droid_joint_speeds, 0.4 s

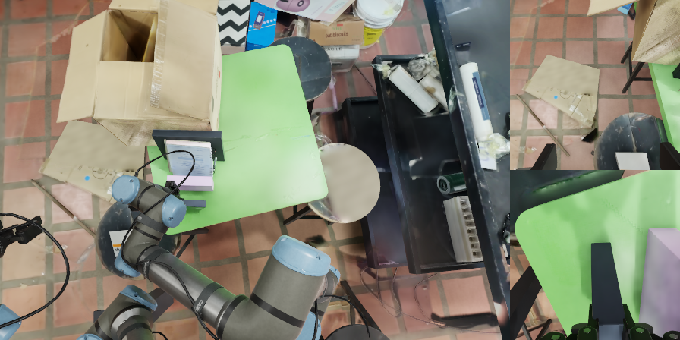R joints -33 -112 -96 -77 83 -24, 425 52 137, -3 -26 -96, 99 -13 1, 20. L joints -45 -55 -110 -85 73 40, 376 378 461, 47 1 -88, 3 -100 0, 87. Camera 286 -150 1270, 20 -7 -98, -10 -99 5

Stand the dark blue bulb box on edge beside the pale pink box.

[0.00, -0.02, -0.01, 0.03, 0.00, 0.00, 1.00, 0.00, 0.00, 0.00, 0.00, 0.00, 0.00, 0.00]
